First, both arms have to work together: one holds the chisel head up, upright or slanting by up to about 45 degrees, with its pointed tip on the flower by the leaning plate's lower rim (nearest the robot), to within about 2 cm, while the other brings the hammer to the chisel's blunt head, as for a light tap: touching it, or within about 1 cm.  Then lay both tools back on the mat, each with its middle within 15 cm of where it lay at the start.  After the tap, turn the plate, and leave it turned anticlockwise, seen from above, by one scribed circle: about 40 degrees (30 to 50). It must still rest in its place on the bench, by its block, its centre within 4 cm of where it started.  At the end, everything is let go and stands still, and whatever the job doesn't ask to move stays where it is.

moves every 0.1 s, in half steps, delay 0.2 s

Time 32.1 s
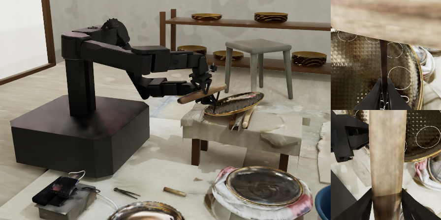C520 R547639683519597514559500419043e473578633 L567658700569523431429501429010e476657783

R498508494
R498508494
R498508494
R498508494
R498506494
R501504496
R501504496
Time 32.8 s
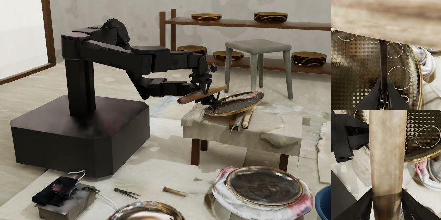C520 R547639683519597514559500419043e473578633 L567658700569524431429501429010e476657783

R501502496
R501502496
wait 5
R492480495
R485462488502502499490
R454458455501512497490
R430456430502522493490
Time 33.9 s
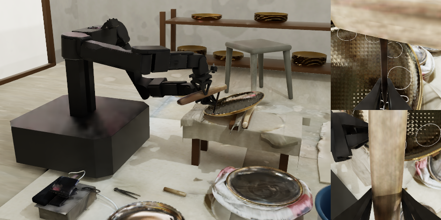C520 R546639682518598513557500418043e472578632 L567658700569524431429501430010e476657783

R408474423504524492490e417472396
R401492434504522492490e417482407
R398508442500520494490 L500498500
R398518444502522493490 L500492500
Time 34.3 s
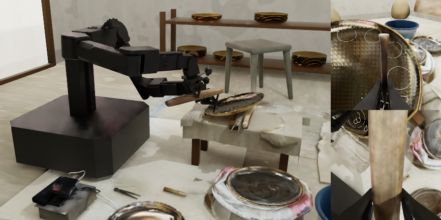C520 R534638664521597509537501407043e461576617 L567658700568523431429501430010e476657783

R401538445503520497490 L492460503
R404556448504516499490 L487430505
R419578459502512499490 L455420506508502505492
R429590469502508499490 L432430512517504513492
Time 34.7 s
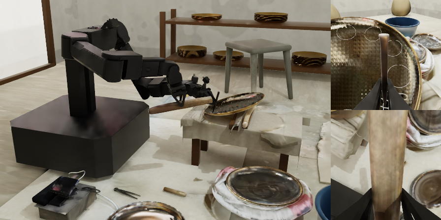C520 R516645649524597504517499401043e445579603 L566657700568527432429501430010e476657783

R448604487503500501490 L412452511518506515492
R459610494501496504490 L410474510521506516492
R477616502501492504490 L407486507523506517492
R490620502499490504490 L405486503523508517492
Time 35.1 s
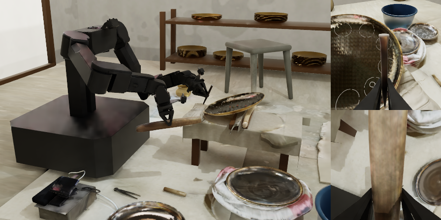C520 R504666641523597502511500401043e437589598 L553649702562546436428501431010e474658784

R499622509499490504490 L405484503523508517492
R504620518501488502490 L406486500522508520492
R506620515501488502490 L404488495522508520492
R503622509501492502490 L404490493522508520492
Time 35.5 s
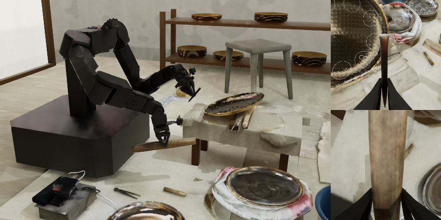C520 R499691640519598503516500401043e438601602 L536650706550568446426501433010e472659785

R507624506501496502490e520580550 L404490495521510518492e633386590
R507626506e521584558 L412490511530514512492
R512620509 L448486538536510504492
R517608506 L440488522528512507492
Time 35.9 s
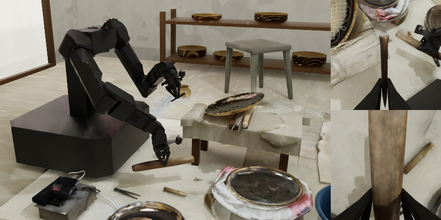C520 R498717641516599504523500403043e443615610 L515652703531583454424493435010e482651788

R522570503 L444498505517512506492
R517544500 L464500507511508502492
R515518501 L489500510e523458500
R517506505 L499496509
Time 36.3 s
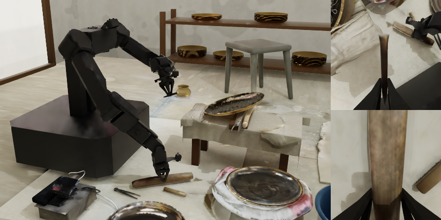C520 R498737641515599504521501402043e447628621 L506650705525591466422499438010e505624793

R514500508 L509492512
R516498509 L505498513e505482513
R516498509 L504500511e506484511
R516498509 L505498509
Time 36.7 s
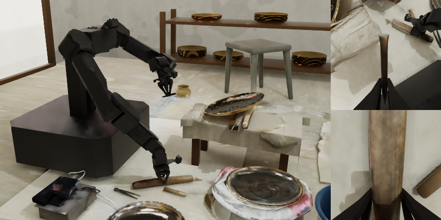C520 R498739641515599504522501402043e447629623 L505650706524592468421499438010e508620792

R516498509 L503496501
R516498509
R516498509
R516498509
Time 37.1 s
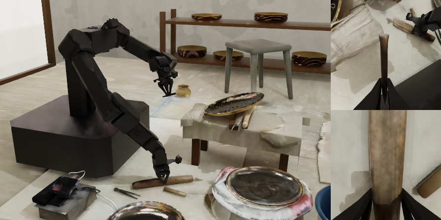C520 R498739641515599504522501402043e447629623 L505650707525592469421500438010e508619793

R516498509
R516498509
R516498509
R516498509501500496522
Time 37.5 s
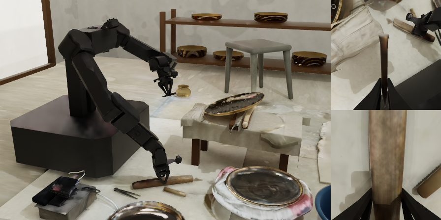C520 R498739641515599504522501402043e447629623 L505650707525592469421500438010e508618793

R516498509501498496522
R516498509501498496521
R510496516503498497505
R509496518
R506496515
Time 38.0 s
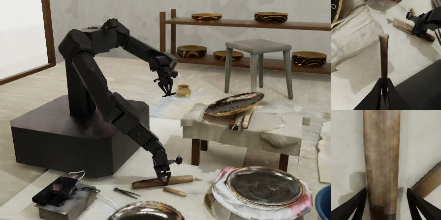C520 R499739640516599503521500402063e448629624 L505650707525592469421500438010e508618793

R504498511
R503476508
R502454506
R504408505505504496500 Le513472500
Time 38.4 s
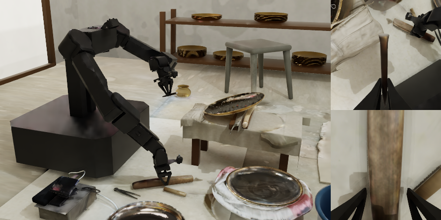C520 R500739641516599503522500402063e448629623 L505650707525592469421500438010e509618793

R507370485505510492500 Le516462498
R510356492515522482500 L502510499504502499492
R508362505521530475500 L493530492502500506492
R502378516525532474500 L479572484510500516492e504508471
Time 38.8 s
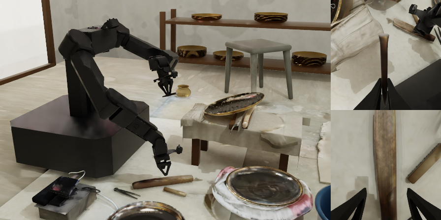C520 R500722641519598504515501401063e443621614 L505650707525592469421501439010e510614792

R499386515523534475500 L474604475515500522492e502516454
R506392517523536475500 L472618465518500519492
R505400526523536475500 L472616457516500522492
R514408539523536475496 L461630463518500525492
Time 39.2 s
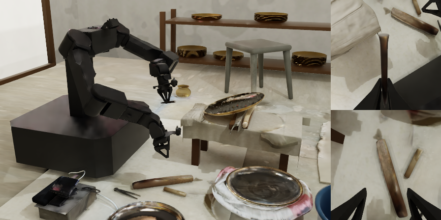C520 R504699641539592509491513401063e432614602 L503662705518595474421498439010e510617790

R522408549523534475500e472534504 L469628467519498523492
R535412562523534475493 L474626471518498521492e484538438
R547416581526534473500 L478626470516498520492e481536437
R559418604526532473492 L487626477514498514492
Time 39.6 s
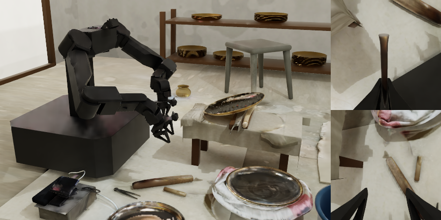C520 R508681645557582505467529410059e425618602 L498683699503599484420493440010e507626780

R563420603526534473494 L489632483514494514492
R566424606526534473491 L495634491512494510492
R564428606525534476494 L504630494508494505492
R569440600524532478492 L511628502506494504492
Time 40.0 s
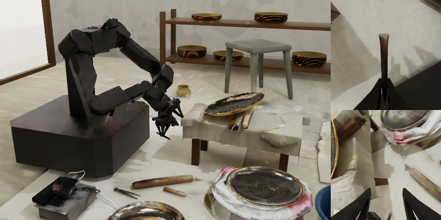C520 R521665660573569498452549427048e432632615 L496706695494599491420490441010e502634772

R574450592522530479495 L515628507505494502492
R575492564517526489495 L513614506505494502492e460538455
R574524552511518496500 L507598502505494502492e461534451
R565546525503512503500 L500568494501490502492
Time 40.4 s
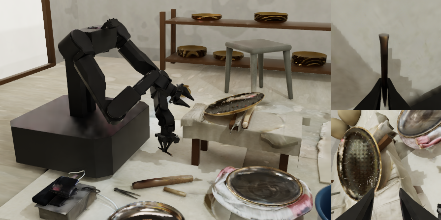C520 R535650680584554491450568447039e445645640 L499728696492599493420490441010e496641765

R552554513502508506500 L503542490500492500492
R536542500499506504500 L504520488499494498492
R524526496499504504500 L501514485499494498492
R514508493 L492506479
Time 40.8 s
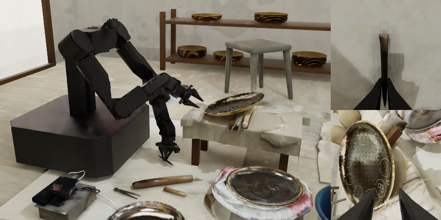C520 R547656688584553489448571453037e450647653 L500741698491600495420490440010e491645760

R510500492 L490504478
R506498493 L491502480
R504498494 L491500480
R502498495 L491500480
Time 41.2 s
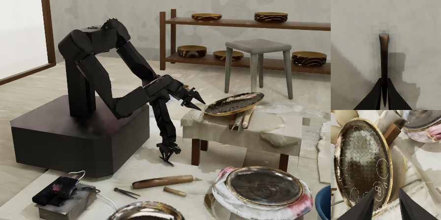C520 R549659688583554488447571453037e451647654 L501742698492600496421491439010e491645759

R504498494 L491500480
R503498497 L492500484
R503498497 L495502493
hold
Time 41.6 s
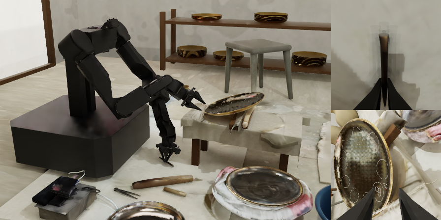C520 R549659687583554487447571453037e451647654 L500741696492600494421490439010e491645758

L501502504
hold
hold
hold
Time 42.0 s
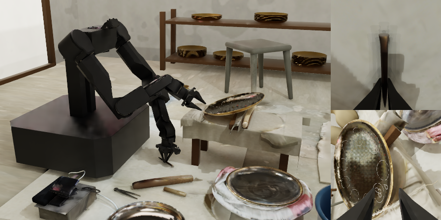C520 R549658687583554487447571453037e451646654 L500742696492600494422490439010e491645758

R506508500 L500500500500500500519
R513516500 L500500500500500500519
R522528496501500502495 L501478502500500500517
R528538496499500503495 L501456504
R530540493499500504495 L489414504496504501513
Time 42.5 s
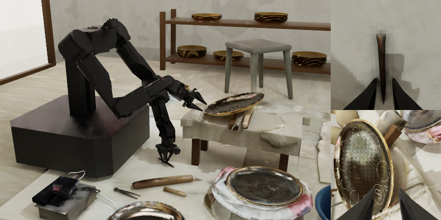C520 R551660687583554488447571454036e452646654 L500742696492600495422491438026e491645759

R528540494 L492388520497502499512
R522530496 L501398515494502496513
R518526498 L499424503492504496507
R511516500 L497460497495504498500e504498522
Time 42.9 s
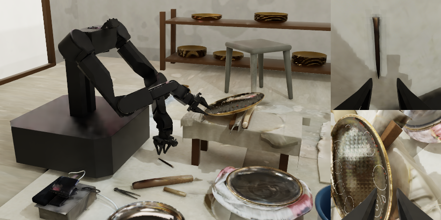C520 R557666686583555488447571454030e454645655 L495728698490599496423490437040e494643766

R506512500e510488492 L508482504e500500517
R503506501e507490491 L517494511
R501502496 L513500517
R499506492496500499470 L513500517
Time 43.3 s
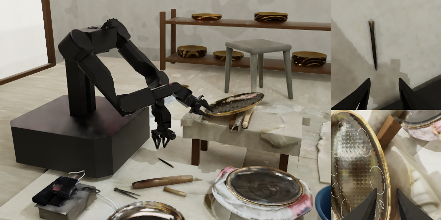C520 R559668687582556489446571455030e456643655 L494721696492599493421489440044e496641769

R497506492496500499470 L512500515
R497506497498500501484 L509500512
R497504499500500500493 L503498503
R497504499500500500493
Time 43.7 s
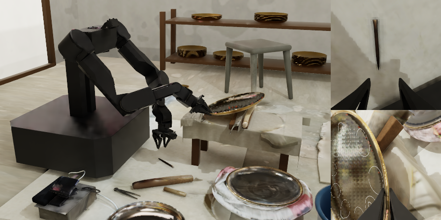C520 R560668686583555488446571454008e456642655 L495721698492599494422490439044e496641770

R497502497500500500493
hold
hold
hold
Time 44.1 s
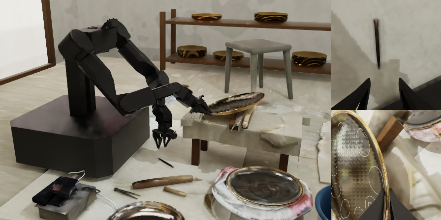C520 R560668686583555488447571454008e456642655 L495721698492599494422490439044e496641771

hold
R502500493498496501493
R505498490496492501493
R506498483494488502493
R510494481494486502493
R511494479493484505493
R514494480493482505493
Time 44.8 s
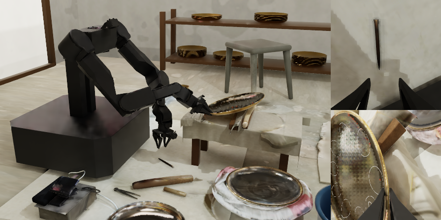C520 R560668684583555493449570449008e457640651 L495721698492599494422490439044e496641771

R518492479491480503493
R520496478491478503493
R521494477491476503493
R522496473489478504493
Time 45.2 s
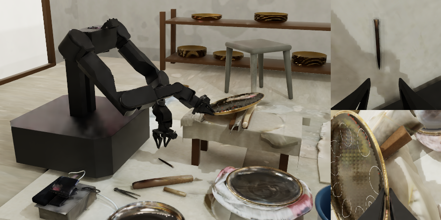C520 R563666680583556502456567440008e459634643 L495721698492599494422490439044e496641771

R523494470487478505494
R525494470487478505494
R527496469488480507494
R526500467489480506494
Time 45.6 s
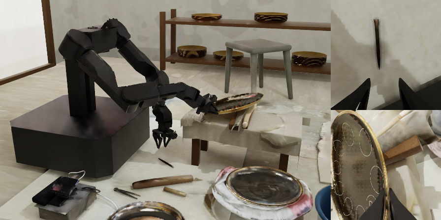C520 R567663678580558514467563429007e462626637 L495721698492599494422490439044e496641771

R527500469489482504494
R526502467487484505494
R527500469487484505494
R526502471488484507494
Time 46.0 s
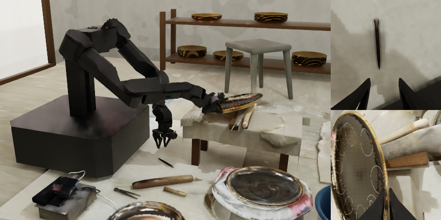C520 R572661675576560525479559422007e465617635 L495721698492599494422490439044e496641771

R525506476489488506494
R524506478489490506494
R520508484491492505494
R516508486491492505494
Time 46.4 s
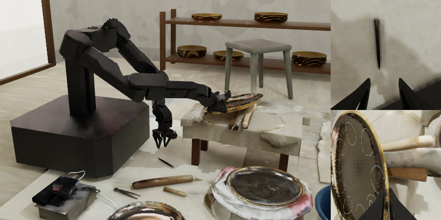C520 R576659672571563532489554417007e469611636 L495721698492599494422490439044e496641771

R509510490493498505494
R504512492495502504494
R502510495
R502510495
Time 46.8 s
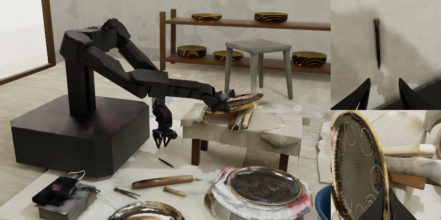C520 R578658670569564534493552415007e472607639 L495721698492599494422490439044e496641771

R502510495
R501510496
R501508496
R499506498
R499506498
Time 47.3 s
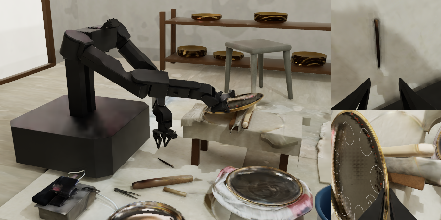C520 R578659670569565533492552415008e472607639 L495721698492599494422490439044e496641771

hold
hold
R499502498500500500521
R499502498500500500521
R501498502502500499518
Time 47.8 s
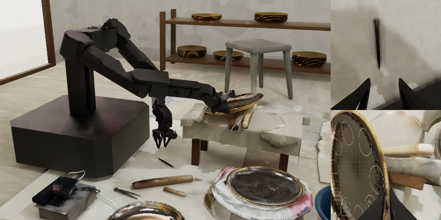C520 R578659670568566532492550414009e472607640 L495721698492599494422490439044e496641771

R501490515
R501490515
R502492512
R500494513
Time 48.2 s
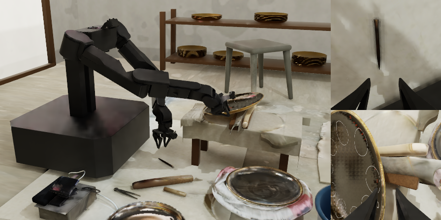C520 R578660668568567530490549413027e472607640 L495721698492599494422490439044e496641771

R489484500
R476474494
R450456480
R430446466
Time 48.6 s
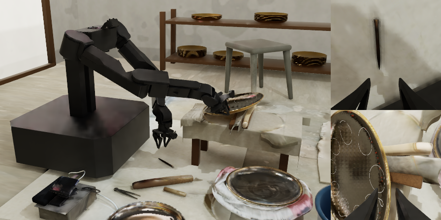C520 R577659670568566531491550414027e471607637 L495721698492599494422490439044e496641771

R415438476501496497511
R411436490501494496511
R416444503502492495512
R422454501503492497507
